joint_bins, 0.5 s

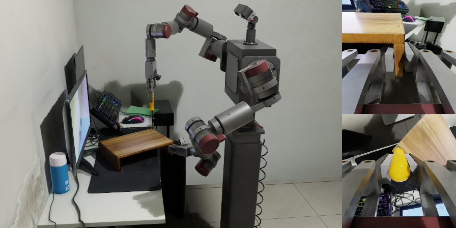R joints 26 102 -21 -36 -52 -92 78, 418 -105 254, 0 0 -100, 29 96 0, 19. L joints 25 64 54 -95 66 65 -147, 337 28 41, 46 -85 -26, -88 -47 0, 13. Camera 520 1773 856, -10 -93 -34, -99 11 0

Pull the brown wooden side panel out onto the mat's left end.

128 127 134 122 123 128 75 0 128 128 128 128 128 128 128 0
